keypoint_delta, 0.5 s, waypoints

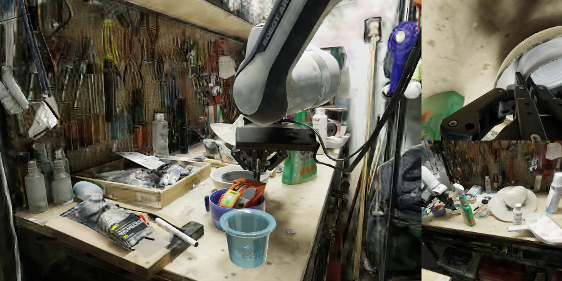R 102 216 630, -3 94 35, -100 -5 6, 4. Camera 257, -1 19 98, 100 3 0

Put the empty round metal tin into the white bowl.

R499499500496501499504502498
